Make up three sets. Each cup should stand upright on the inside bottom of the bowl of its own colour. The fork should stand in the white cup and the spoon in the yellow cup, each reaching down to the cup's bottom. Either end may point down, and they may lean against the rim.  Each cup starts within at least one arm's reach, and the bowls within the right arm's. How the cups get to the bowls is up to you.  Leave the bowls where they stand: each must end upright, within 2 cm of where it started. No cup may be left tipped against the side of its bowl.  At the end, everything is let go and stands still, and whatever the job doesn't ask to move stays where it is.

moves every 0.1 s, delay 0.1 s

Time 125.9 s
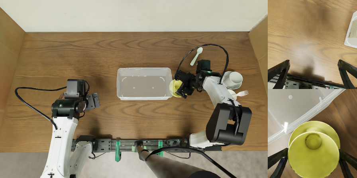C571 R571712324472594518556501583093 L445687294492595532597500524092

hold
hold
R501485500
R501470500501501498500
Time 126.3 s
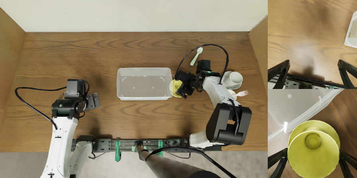C571 R572713323472594518556501583093 L445687294492595532597500524092

R503451504503504499500
R506434516508508499500
R510439525511515500500
R513451529511520501500
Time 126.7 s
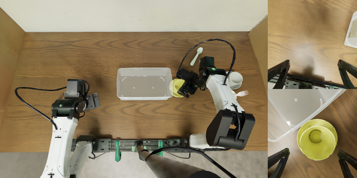C571 R572701322473595517560502580093 L445687294492595532597500524092

R520469532509528503500
R525478536509533503500
R529487543511538503500
R531494546511541503500
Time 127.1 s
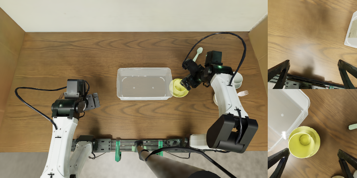C571 R578694334480591537581494558093 L445687294492595532597500524092

R534506545509544504460
R536517541506546505460
R537526538505547506477
R537532535506548506495
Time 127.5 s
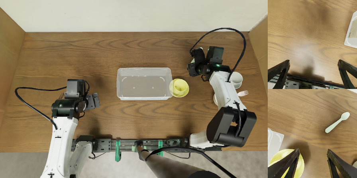C571 R588696351497583555598491519051 L445687294492595532597500524092

R536534533506546505500
R535534531506545504500
R532531529507542503500
R530523531509539502500
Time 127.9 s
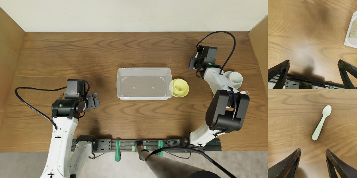C571 R596708360516580557598495480049 L445687294492595532597500524092

R527510530510532500500
R524501529511527499500
R516493521508518499500
R510490515506511498500
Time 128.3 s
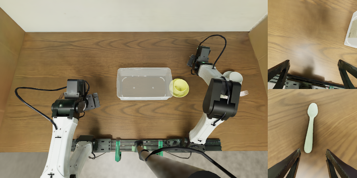C571 R603717366532578554588498452049 L445687294492595532597500524092

R506487511505506498500
R504488510504503498500
R503489511504502498500
R503489511504502498500
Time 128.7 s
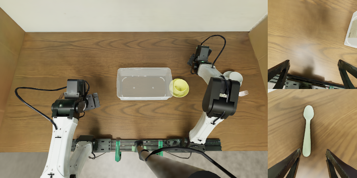C571 R604716367536576554584498446049 L445687294492595532597500524092

R502491509503501499500
R501495505
R501499502
hold
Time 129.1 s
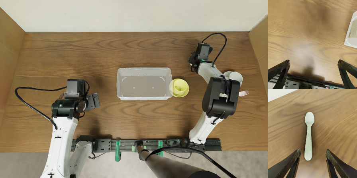C571 R604714369537574556584499445049 L445687294492595532597500524092

hold
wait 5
R496506501
R493512502
R492519503
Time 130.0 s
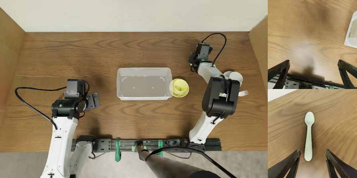C571 R604715370537574556584499446049 L445687294492595532597500524092

R491523502
R495526500
R498528499
R500528496
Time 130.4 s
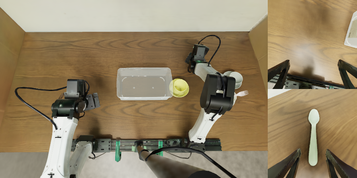C571 R602721373537573557584500446049 L445687294492595532597500524092

R500527495498502500500
R500521495
R500518493
R499513493
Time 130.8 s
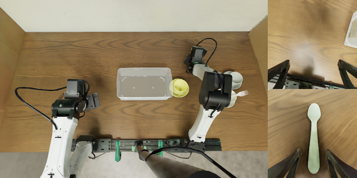C571 R603727373537573557584500445049 L445687294492595532597500524092

R499509493
R499508493
R499508493
R499509493
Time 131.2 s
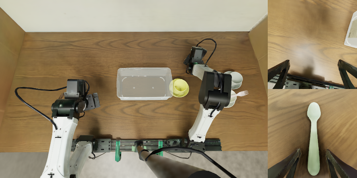C571 R603727373538573557583500445049 L445687294492595532597500524092

R498508493
R499506495
R499503497
R500502499
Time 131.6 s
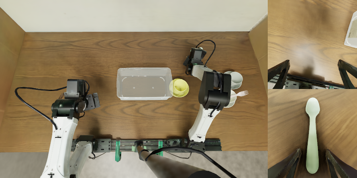C571 R603729372538574556583499444049 L445687294492595532597500524092

R499502499
R500501499
R500501499
R500501499
R500501499
R500501499
hold
hold
hold
hold
R499501499
R500501499
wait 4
R500501499499499500460
R500500499499499500460
R498500500499499500481
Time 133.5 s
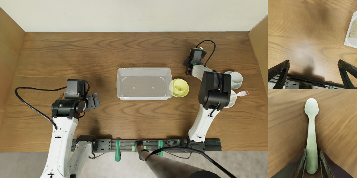C571 R603729372539574555583498444020 L445687294492595532597500524092

R498500500500499501488
R498500500500499501488
R497500500500499501487
R496486499501501502490
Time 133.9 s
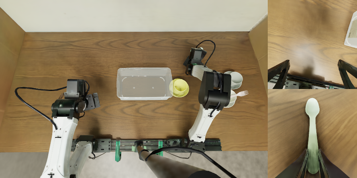C571 R603729372539574555583498444020 L445687294492595532597500524092

R496472497503503504490
R491449492505508509490
R489429489507512513490
R484414489510517520490
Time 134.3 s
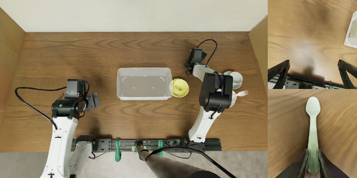C571 R602726365538579548580497441020 L445687294492595532597500524092

R482406492512521524490
R479406494512524530490
R477407494511526533490
R474413489509526537490
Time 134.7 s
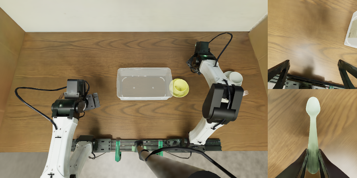C571 R594705352524592532563510423020 L445687294492595532597500524092

R472417486507527539490
R473423482506528540490
R471426481505527540490
R468430478505526540490
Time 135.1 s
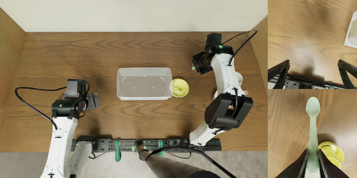C571 R585689340495598519532520407020 L445687294492595532597500524092

R467434477504526541490
R467439475504525541490
R467444475504525540490
R467454475503523539490
